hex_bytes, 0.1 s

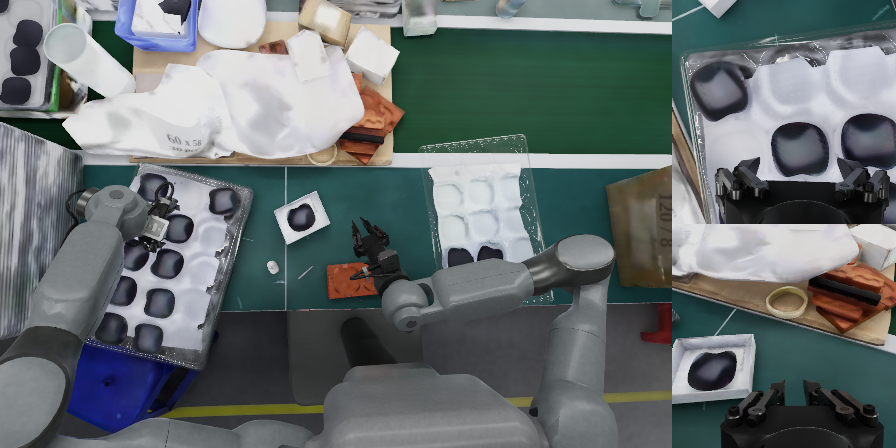R 111 1021 88, -26 73 63, 92 0 38, 23. L -361 982 71, 0 100 0, -36 0 -93, 89. Camera 1128, 5 100 8, 100 -5 0

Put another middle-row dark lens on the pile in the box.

800800800800800800BDF80080787A7F78057FD000
